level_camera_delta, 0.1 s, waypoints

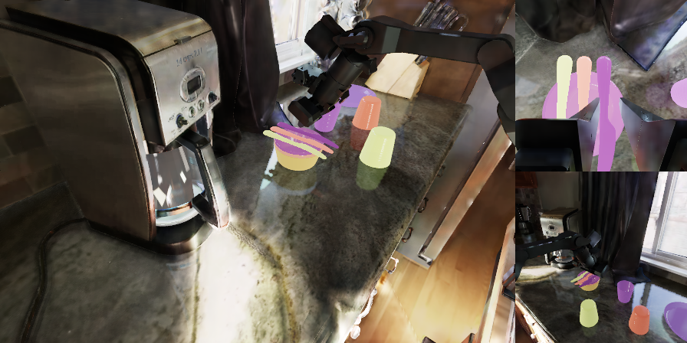R 123 324 630, -37 88 30, 62 -1 78, 24. Camera 420, 1 61 79, 100 -2 0

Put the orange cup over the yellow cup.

R540490530507513508542
